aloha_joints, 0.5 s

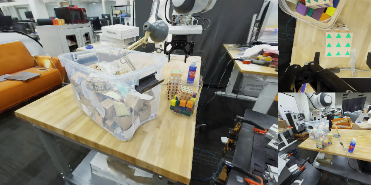R joints -10 12 -7 -122 2 134 40, 540 -167 222, -1 0 -100, 86 50 -1, 79. Camera 241 499 433, 56 -66 -49, -77 -64 -2
[-0.183, 0.215, -0.120, -2.127, 0.039, 2.331, 0.690, 0.90]

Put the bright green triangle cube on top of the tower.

[-0.172, 0.206, -0.126, -2.134, 0.035, 2.331, 0.706, 0.90]
